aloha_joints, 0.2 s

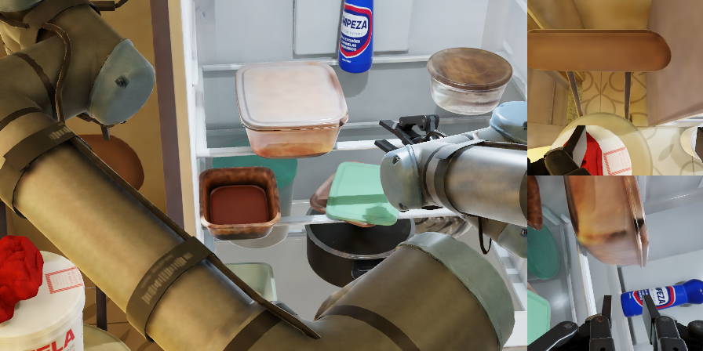R joints -73 -80 -127 -156 -99 102, 535 -165 383, 90 43 -6, 16 -18 97, 28. L joints -46 -53 -111 -84 71 41, 369 285 512, 47 1 -88, -1 -100 -2, 88. Camera -576 120 1096, 82 -7 -57, -8 -100 0
[-0.796, -0.919, -1.941, -1.474, 1.244, 0.709, 1.00, -1.272, -1.395, -2.225, -2.726, -1.720, 1.782, 0.32]

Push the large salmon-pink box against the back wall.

[-0.796, -0.919, -1.941, -1.474, 1.244, 0.709, 1.00, -1.257, -1.481, -2.098, -2.775, -1.699, 1.826, 0.31]
